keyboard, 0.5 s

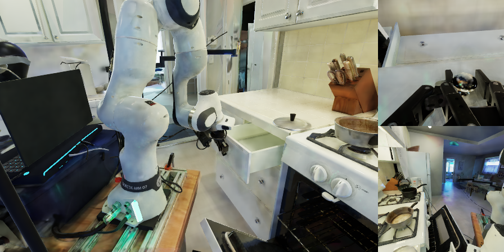R 143 486 827, 23 95 22, -31 -14 94, 32. Camera 350, -2 38 93, 100 6 0

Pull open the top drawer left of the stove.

> a21 s7 k1 j1 x31
